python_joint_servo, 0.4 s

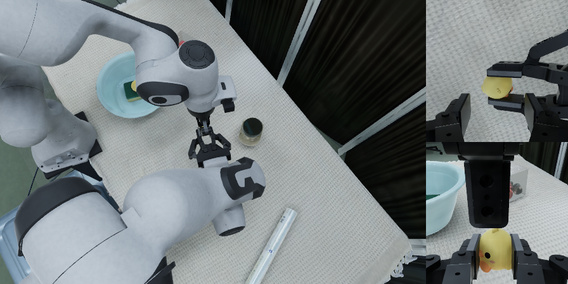R joints 14 7 -2 -156 111 117 153, 388 9 136, 25 90 -34, 96 -27 -1, 24. L joints -12 -8 -17 -144 -8 137 -52, 389 22 191, -2 -6 -100, -28 -96 6, 46. Camera 255 -270 1039, 15 25 -96, 87 -49 1
right.servo_j([0.240, 0.124, -0.032, -2.717, 1.931, 2.042, 2.663])
right.gripper.move(0.024)
left.servo_j([-0.214, -0.147, -0.297, -2.522, -0.144, 2.384, -0.901])
left.gripper.move(0.046)

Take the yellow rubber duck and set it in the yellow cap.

right.servo_j([0.240, 0.123, -0.032, -2.718, 1.930, 2.042, 2.664])
right.gripper.move(0.000)
left.servo_j([-0.214, -0.103, -0.303, -2.532, -0.124, 2.441, -0.927])
